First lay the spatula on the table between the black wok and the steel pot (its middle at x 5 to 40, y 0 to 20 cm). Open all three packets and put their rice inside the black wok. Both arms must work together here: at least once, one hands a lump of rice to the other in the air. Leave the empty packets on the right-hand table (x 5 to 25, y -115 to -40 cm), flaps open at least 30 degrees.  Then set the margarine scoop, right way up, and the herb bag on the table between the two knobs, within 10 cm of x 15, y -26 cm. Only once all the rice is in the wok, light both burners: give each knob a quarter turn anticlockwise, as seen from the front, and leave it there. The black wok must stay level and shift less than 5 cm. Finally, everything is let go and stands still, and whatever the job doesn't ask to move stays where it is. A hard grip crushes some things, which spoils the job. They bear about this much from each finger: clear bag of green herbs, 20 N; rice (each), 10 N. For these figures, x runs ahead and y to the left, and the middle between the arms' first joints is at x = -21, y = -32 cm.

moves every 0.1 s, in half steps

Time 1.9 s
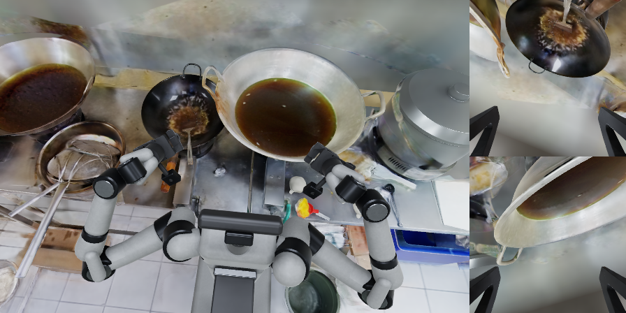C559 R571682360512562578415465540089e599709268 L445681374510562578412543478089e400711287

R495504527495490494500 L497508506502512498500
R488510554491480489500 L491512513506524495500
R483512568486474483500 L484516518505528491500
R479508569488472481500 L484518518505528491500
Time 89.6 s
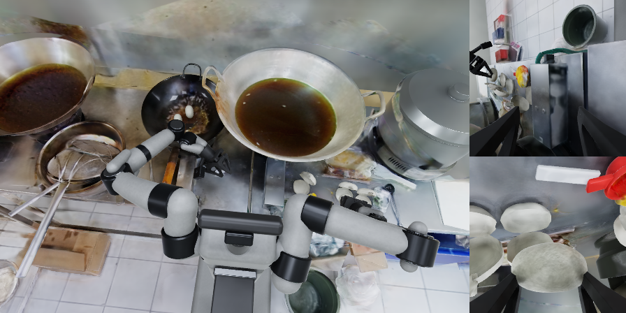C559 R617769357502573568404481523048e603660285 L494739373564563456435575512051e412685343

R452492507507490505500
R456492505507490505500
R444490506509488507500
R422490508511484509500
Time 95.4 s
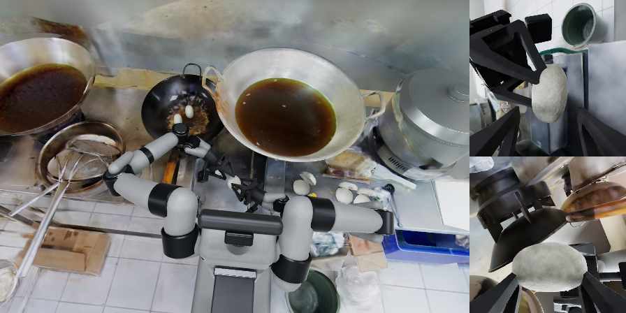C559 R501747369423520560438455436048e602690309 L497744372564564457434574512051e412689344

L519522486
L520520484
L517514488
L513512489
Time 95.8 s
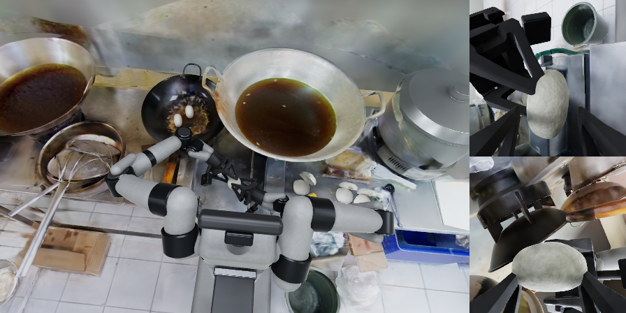C559 R501747369423520560438455436048e602690309 L500747370564564457434574512051e413691344

L511512487
L511512487
L513512487
L513512489
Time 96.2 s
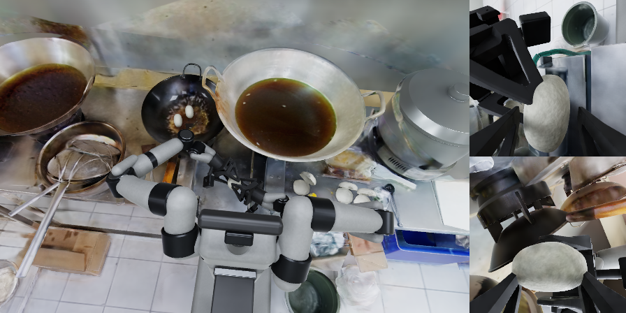C559 R501747369423520560438455436048e602690309 L501749369564564457434574512051e413693344

L509510489
L505506491498500500495
L503502494498500500495
L501500494498502498495
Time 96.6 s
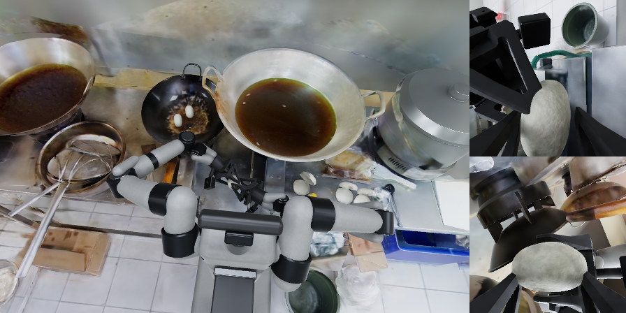C559 R501747369423520560438455436048e602690309 L502750368564564457434574512046e413694344

L502500496500502498495
L502500498500500500495
L500502498498500500495
L500500498500500500495
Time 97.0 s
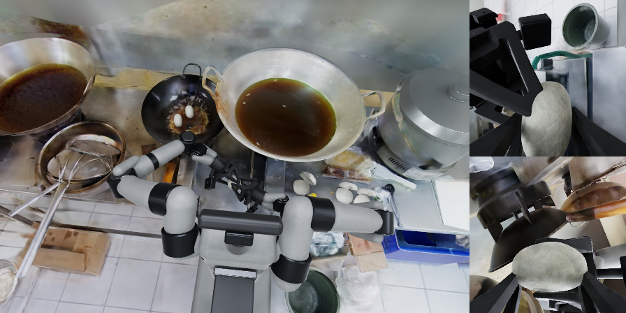C559 R501747369423520560438455436048e602690309 L503750368564564456434574512038e413694344

L500498500500500500495
hold
hold
hold
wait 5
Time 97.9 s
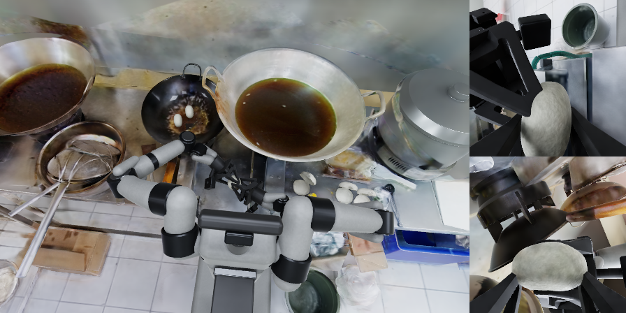C559 R501747369423520560438455436048e602690309 L503750368564564456434574512035e413694344

R500500500500500500521
R500500500500498500521
R500500500500498500513
hold
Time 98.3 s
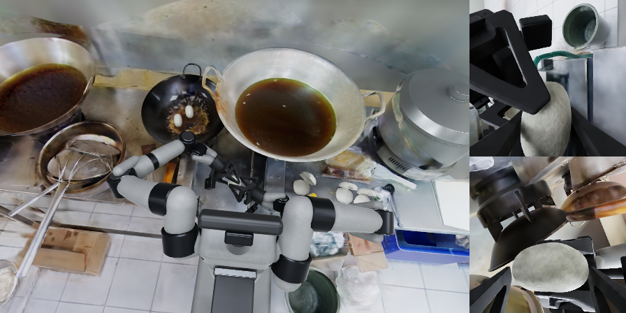C559 R501747369423520561438455436069e602689309 L503750368564563456434574512035e413693344

R526498483498502500500e501470492 L481484514502498502500
R551494466496504502500e507450473 L465464528
R553496468 L463460530
R551506490494512501500 L466460542509492505500
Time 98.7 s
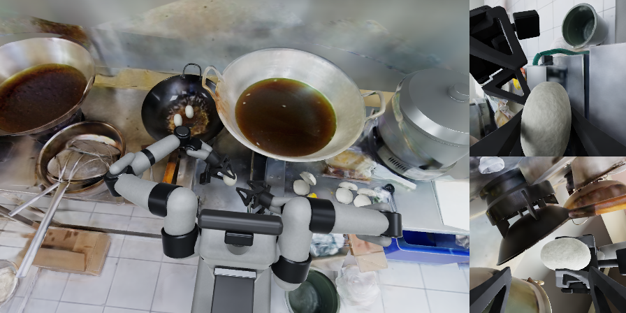C559 R509747365425521562436454438069e603683305 L498744371564564457434574511035e412688343

R548514495488518503500 L468454544513490509500
R549520493485520506500 L463448550515488512500
R533516490488512505500 L478464535511492507500
R529516493488512503495 L476472537511490509500
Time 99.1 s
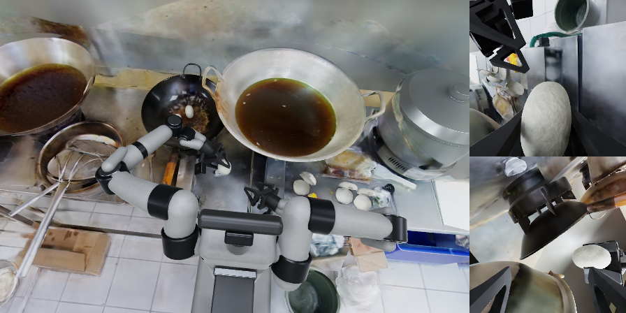C559 R517749365431523568432449448069e604681302 L493736378563570466430570513035e411680342

R538518498487518505495 L469470548513488511500
R546524497485522506492 L462458560517486512500
R527518493490514503492 L474468543513490507500
R527516491488512503492 L474476543513492507500
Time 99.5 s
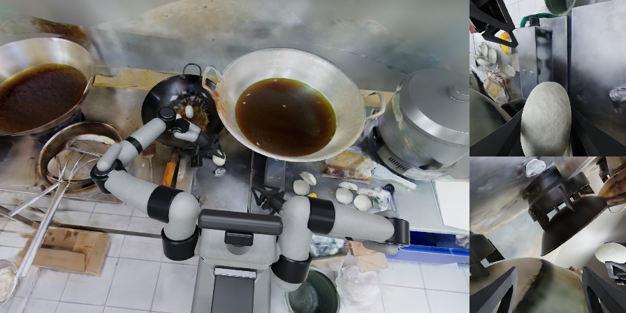C559 R524752366439527574428443461056e604681299 L487731387560576477424564513035e410674340

R539518492487518505492 L468478554515490510500
R548522493485520506492 L459470567521488512500
R529516491488512505492 L475476545515492508500e496498496
R529512493490512505493 L473488545513492509500e496506500
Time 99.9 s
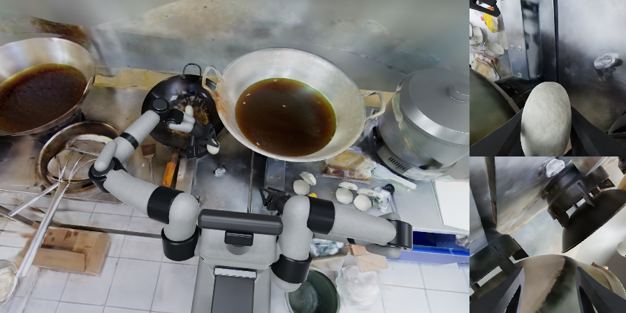C559 R532756365446532578426438474044e604679297 L481726398556582489419557515035e410672340

R537516492487518505500 L467496552513490509500
R545518491485522506500 L457498565517488512500
R529510493490514503500 L474496543511492507500
R529510493490512505500 L478502543511492507500
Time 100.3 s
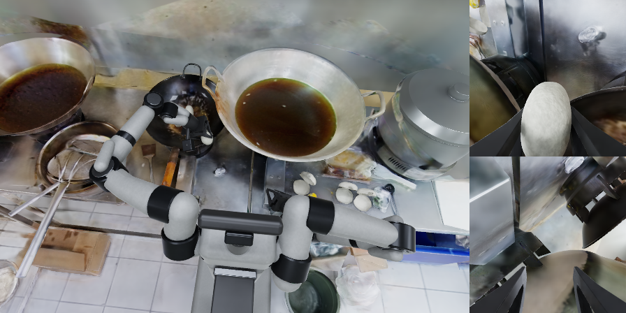C559 R539759364454537581425435488042e605678294 L475725408552586501415551514035e410673341

R537512492488518505500 L472508555513490511500
R547518489487520505500 L463510570515486512500
R532510495490514503500 L477508545511492507500
R532508495490514503500 L482516542509492507500
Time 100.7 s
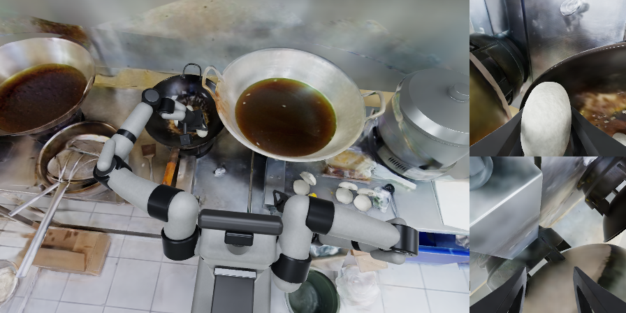C559 R546761363463542583427432502042e605676292 L469727418545588512411544513035e412676343

R538510494488518505500 L476524555511488511500
R547516491487520505500 L473524567513486511500
R529510491490512505500 L482518542507492507500e510530517
R527508491490512505500 L486524540505490508500e514534519
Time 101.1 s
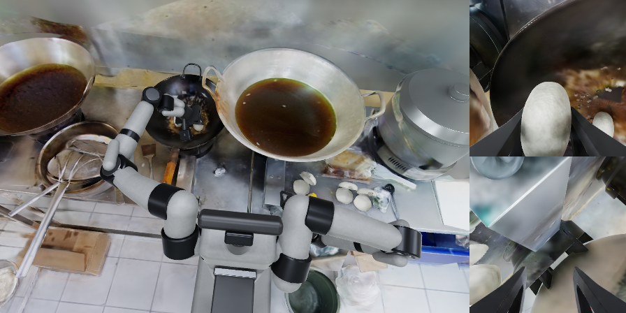C559 R554764362471547583430430515042e605674291 L464730429538590522407537508035e414680347

R533510490487516505500 L485536550505488510500
R543514487485520506500 L480546558507486513500
R527508491490512503500 L488530538505490510500
R527508491490512503500 L496530537503492508500
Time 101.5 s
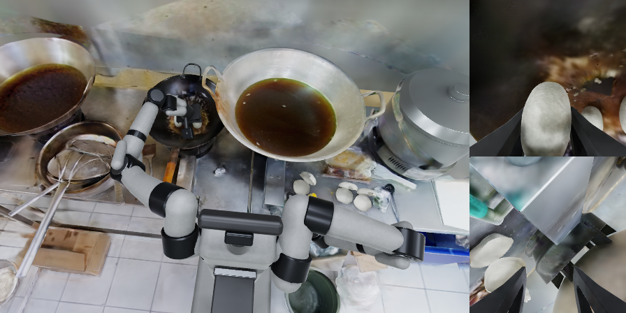C559 R561766361479554582434430529042e604671289 L461737438529592527405530503035e418686351

R535512490487518505500 L489540549503488512500
R545512487485520506500 L490550553503486514500
R551514484483524508500 L500552540503490508500
R559516486479530508500 L503554530500494504500
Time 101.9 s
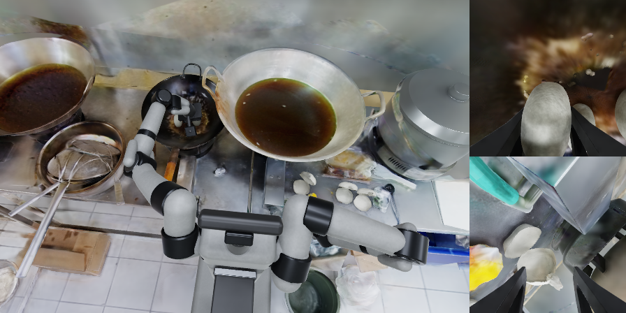C559 R571769359489562578444432547042e604668287 L458747447519593532402522495035e425691356

R559516486479530508500 L504556520
R557514484477530507500 L507558511
R557514484477530507500 L509534505500500498517e515528504
R555510488479530506500 L504514502500500500517
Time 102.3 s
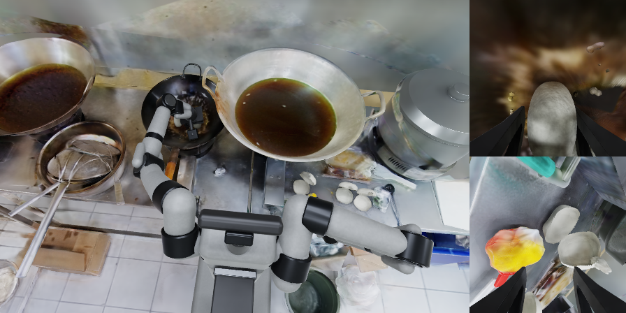C559 R582773356501574567460439568042e603665285 L459755450519593532403522494046e430696358

R553510490479530506500 L500504500500500500510
R551510490479530506500
R548510493479530506500 L499472494
R549510491477530507500 L498446486
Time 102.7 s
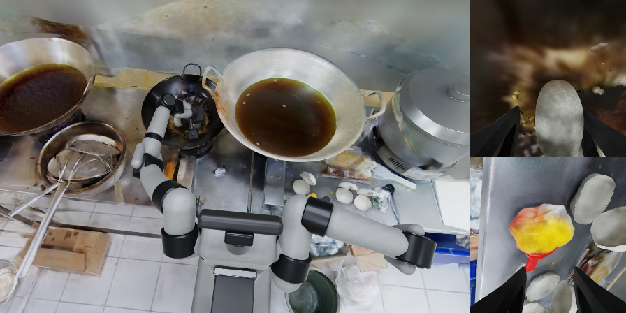C559 R592776354511584553480450584042e603663285 L460753449520593532403523494051e429696357

R541508492479528506500 L494428483
R538506494482524504500 L488424483
R526506497486518503500 L491436487
R526506499484520504500 L489442491
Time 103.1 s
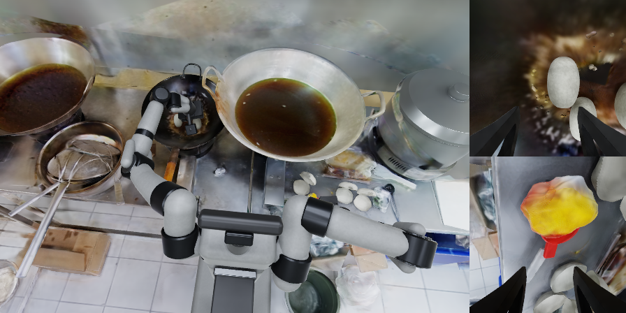C559 R599778352515591539497461592042e603662285 L460740445520593531403523495051e423689354

R522506500482522504500 L491450489
R521504504488518501500 L493456493
R522506502484522504500 L494474499
R526508499478528504500 L496492500e496504498
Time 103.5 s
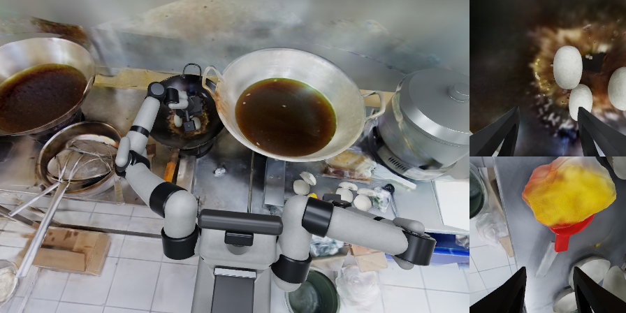C559 R602779351517595527510471595042e603663287 L459733444520593532403523495051e421685353

R519502504488518501500 Le498510500
R511504505488518503500
R512508503480524504500 L502506498
R511502509488516501500
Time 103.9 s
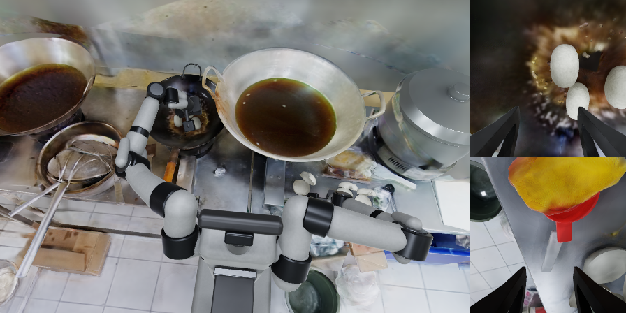C559 R606780352518598512527484595042e604666290 L458733444519593532403522494051e421686353

R503502510490514503500
R508508501484520504500
R511506507486520502500
R507506507484520504500
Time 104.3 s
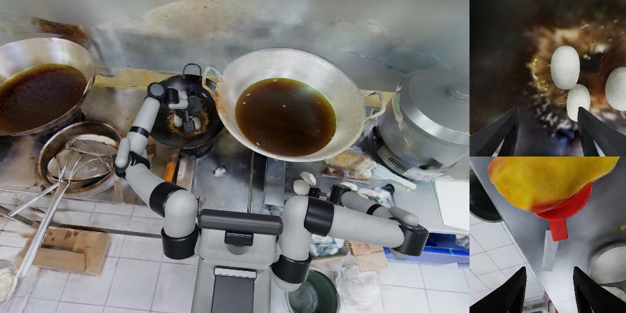C559 R608782353517599499540494591042e605669294 L458733444519593532403522494051e421686353

R507506505482522504500
R507502509490514501500
R498502504
hold
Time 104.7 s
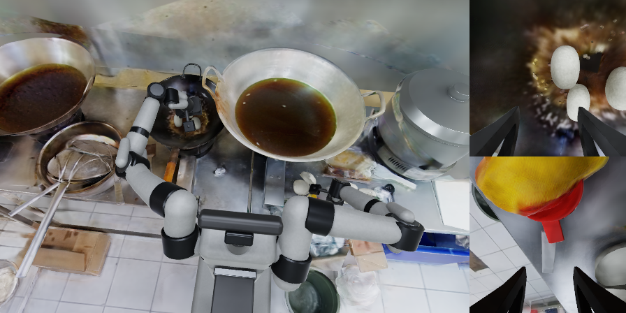C559 R609782354515599492547500588042e605672297 L458733444519593532403522494051e421686353

hold
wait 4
R504524498
R505548493
R503558494
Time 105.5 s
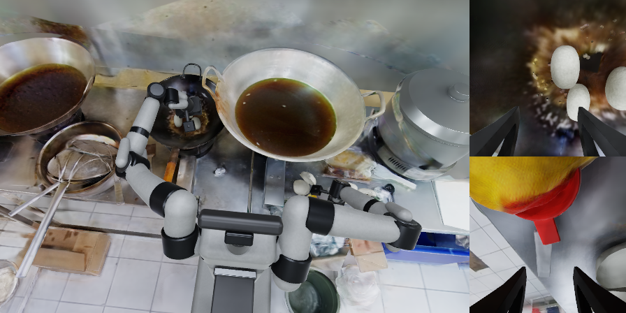C559 R611787353517598492548499588042e606674298 L458733444519593532403522494051e421686353

R495558490
R496534498502498502460
R494514501502498502460
R494504503500498502473
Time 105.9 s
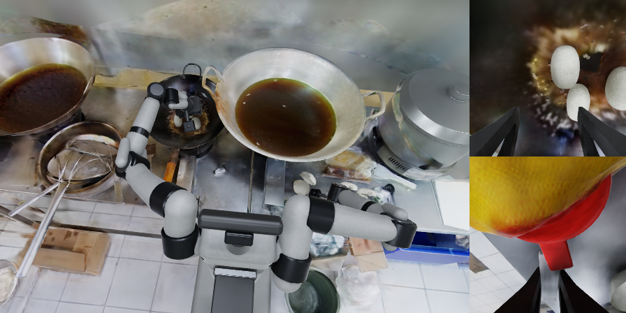C559 R611792353516598492548500588014e606678300 L458733444519593532403522494051e421686353

R496502502500498502486
R496502504502498502486
R496502502502498502486
R498478500
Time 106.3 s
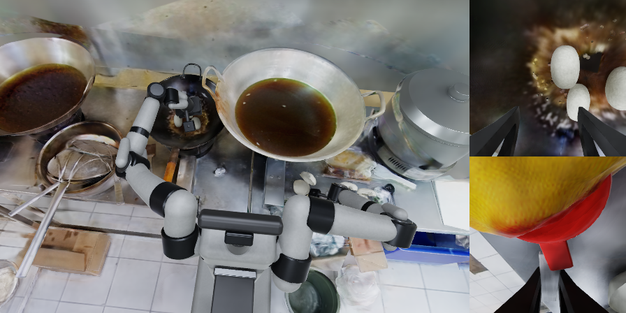C559 R610793353515599492547500588014e606678300 L458733444519593532403522494051e421686353

R498452500
R502436500
R508430501
R505460493
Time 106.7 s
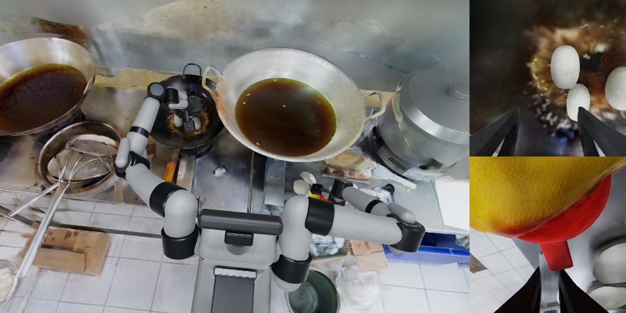C559 R610781354515599494547499588014e605671296 L458733444519593532403522494051e421686353

R503486494
R499500492
R497500494
R497500494
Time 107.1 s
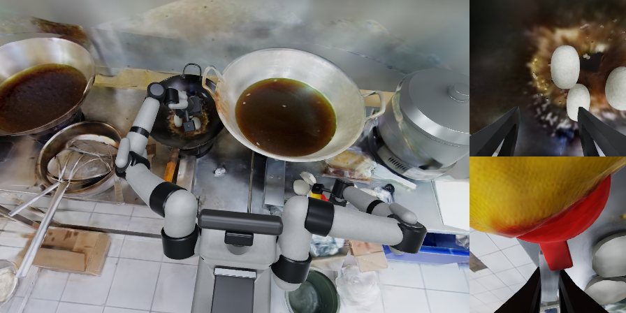C559 R611780354515599493547499588014e605670296 L458733444519593532403522494051e421686353

hold
hold
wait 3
R472482505498488502490
R443464512496476504490
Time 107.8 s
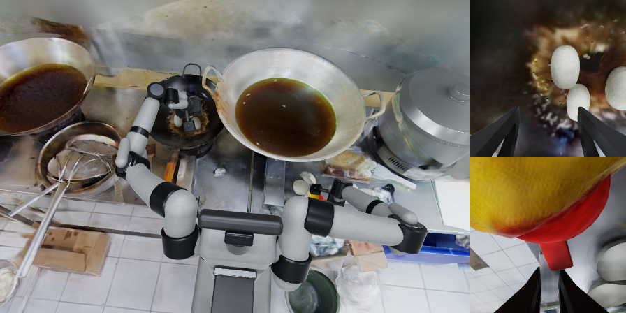C559 R606779353513599491543502590014e605669295 L458733444519593532403522494051e421686353

R434460523500470504490
R442464524502472502490
R441470516502474502490
R436476521502474502490
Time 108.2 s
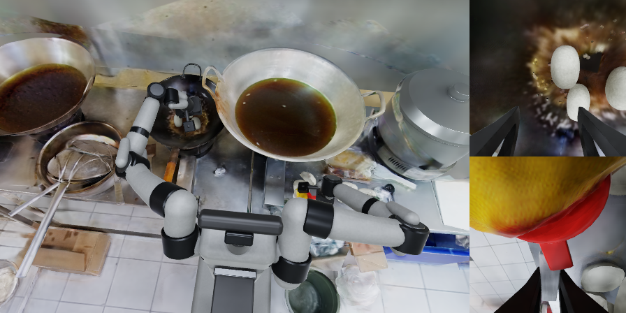C559 R593772356513599494526503597014e604666294 L458733444519593532403522494051e421686353

R434480523502472502490
R428482524504472502490
R456488517504482500490
R458492519502484500490
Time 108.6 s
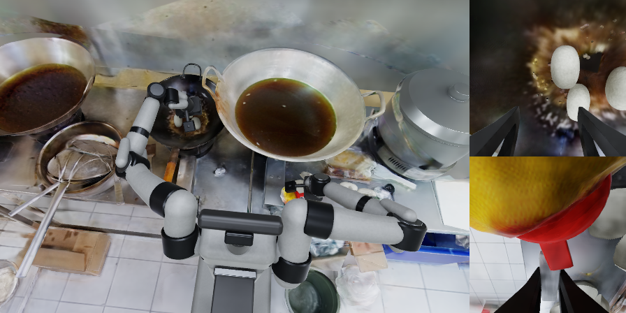C559 R581769359512599497511502599014e604667296 L458733444519593532403522494051e421686353

R448492522502480498490
R426490526504472500490
R448492520504480502490
R458496519504484500490
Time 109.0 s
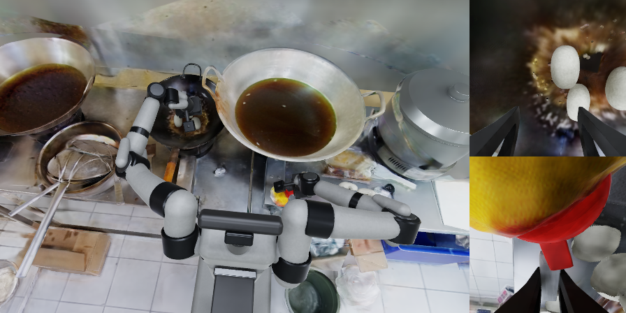C559 R570768363513599499497501600014e604670301 L458733444519593532403522494051e421686353

R448498522504478498490
R426498526504472500490
R421498529504470500490
R427498530506472497490
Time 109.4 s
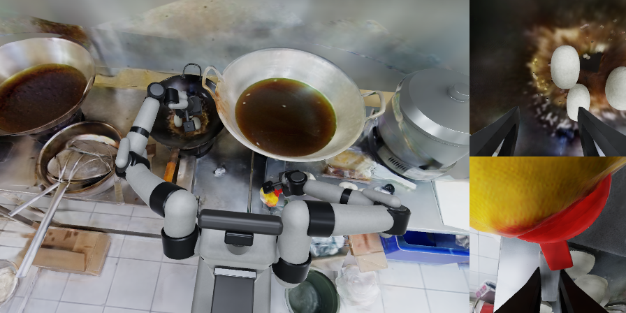C559 R557767367513599503479500598014e602674309 L458733444519593532403522494051e421686353

R431500528506474497490e480514553
R435504529504474498490e476512555
R433504535504472498490
R435504533506472499490
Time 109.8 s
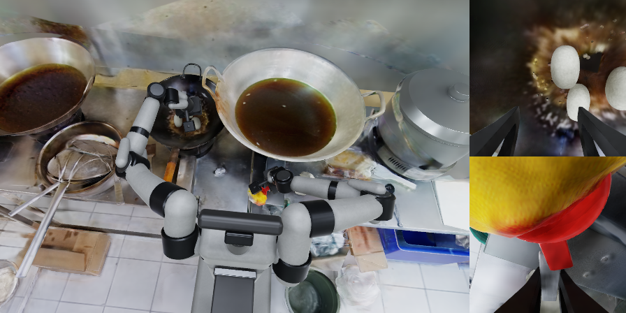C559 R544768372514599507462498593014e598678319 L458733444519593532403522494051e421686353

R433510529504470500490
R435516529502468498490
R443512528504472498490
R443514528504472498490
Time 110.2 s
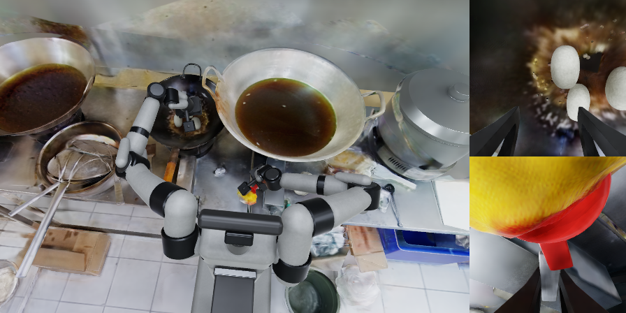C559 R532771377513598511445498584014e592682327 L458733444519593532403522494051e421686353

R439520533502468498490
R451516527502474500490
R451520527500472500490
R450528538502466500490
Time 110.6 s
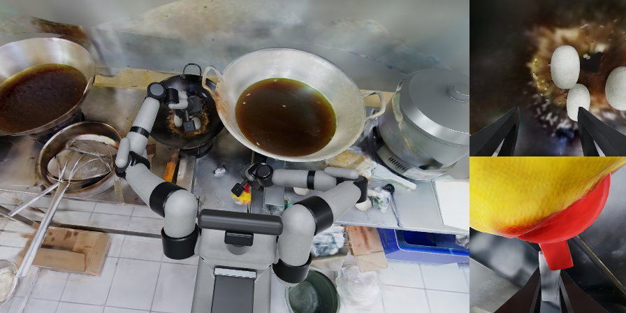C559 R523775382513598513429500571014e587686334 L458733444519593532403522494051e421686353

R459520531502476500490
R461522526500474502490
R463530534500470502490e478534518
R473526531502478502490e483532514
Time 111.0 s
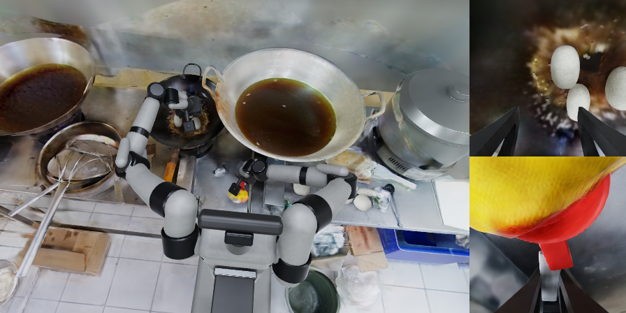C559 R517780387511598515418501557014e582690338 L458733444519593532403522494051e421686353

R478528516500484502490
R483530512500486502490
R486528516500490502490
R487518511500494502490
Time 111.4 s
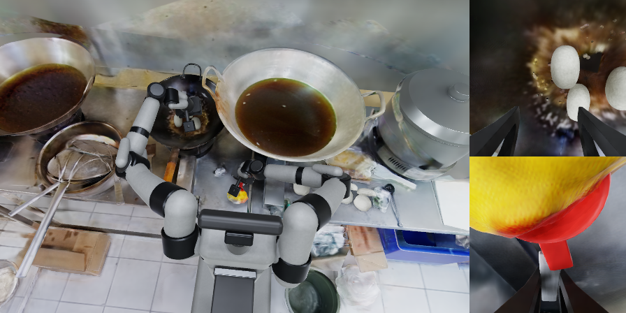C559 R515785389510598514414501551014e580694340 L458733444519593532403522494051e421686353

R487514509
R491514507
R495516507
R494516505
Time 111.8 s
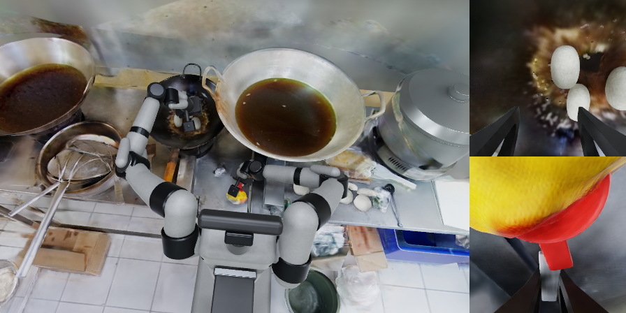C559 R514788389510598514414501550014e578696341 L458733444519593532403522494051e421686353

R494516505502496502490
R492516503
R494512503
R494508503500498502528
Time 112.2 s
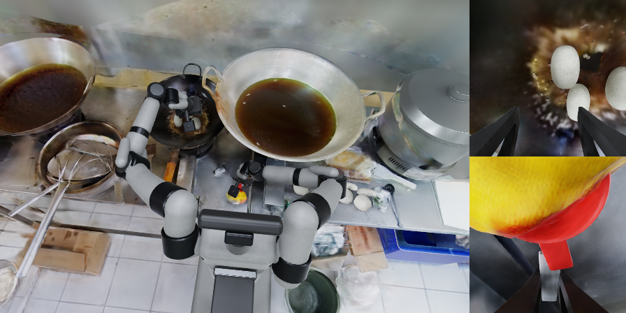C559 R514790390509598515413501550016e578697341 L458733444519593532403522494051e421686353

R494504503502498502528
R494504501502498502523
R496502502502498502505
R496502504
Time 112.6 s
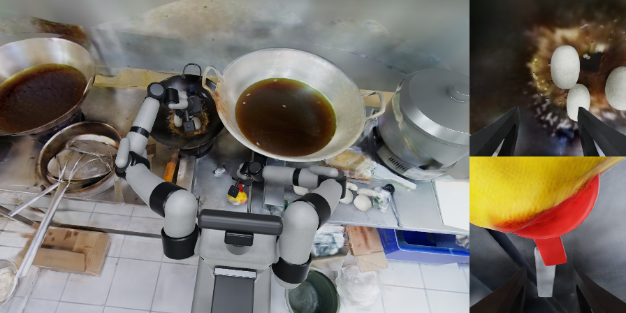C559 R513790390509598516413500549041e578697341 L458733444519593532403522494051e421686353

hold
hold
hold
hold
R503466492
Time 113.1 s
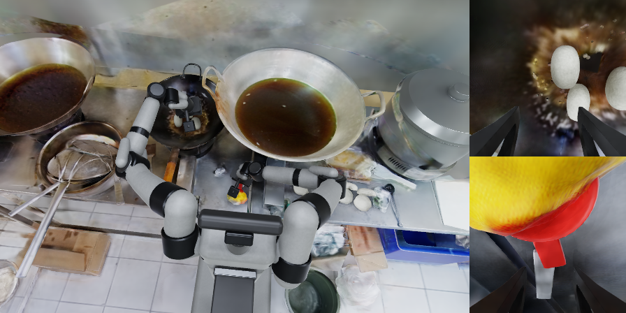C559 R513790390508598516413499549041e579696340 L458733444519593532403522494051e421686353

R508430483502500498500
R541412473507504489500
R577418468512506481500
R590448462508506481540e553446450
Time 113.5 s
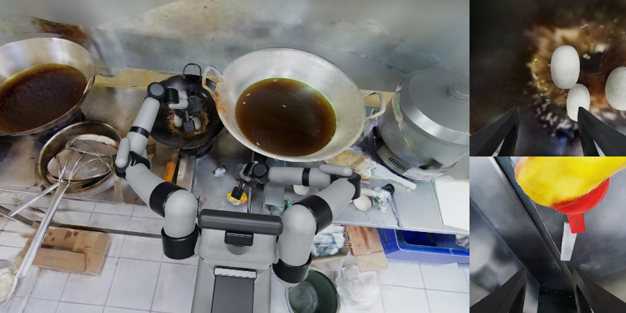C559 R519775383514597521412502548048e585686336 L458733444519593532403522494051e421686353

R582464477509504487540e547460449
R578472479507504491533
R551480486506504495513
R551482488506502495505
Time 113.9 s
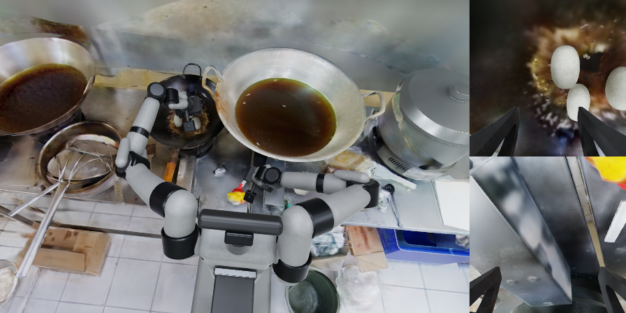C559 R532771379520595524414505550087e592679327 L458733444519593532403522494051e421686353

R558482482506500495500
R578480476505502493500
R555484488506502495500
R551486488
